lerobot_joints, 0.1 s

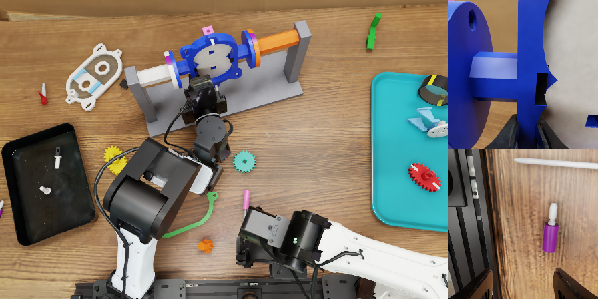R joints 65 77 46 -60 -6 -23, 72 -58 82, -9 5 -100, 100 -3 -9, 45. L joints -30 121 45 78 -47 0, 463 119 157, 96 28 2, 28 -96 3, 13. Camera 30 42 908, 33 2 -94, -2 -100 -2
{"right_j1.pos": 65.0, "right_j2.pos": 76.9, "right_j3.pos": 45.8, "right_j4.pos": -60.0, "right_j5.pos": -6.1, "right_j6.pos": -22.8, "right_grip.pos": 48, "left_j1.pos": -30.2, "left_j2.pos": 120.7, "left_j3.pos": 44.8, "left_j4.pos": 77.9, "left_j5.pos": -46.6, "left_j6.pos": 0.1, "left_grip.pos": 14}

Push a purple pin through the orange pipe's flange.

{"right_j1.pos": 62.4, "right_j2.pos": 78.7, "right_j3.pos": 47.2, "right_j4.pos": -60.3, "right_j5.pos": -0.9, "right_j6.pos": -23.8, "right_grip.pos": 46, "left_j1.pos": -30.2, "left_j2.pos": 120.7, "left_j3.pos": 44.8, "left_j4.pos": 77.9, "left_j5.pos": -46.6, "left_j6.pos": 0.1, "left_grip.pos": 0}
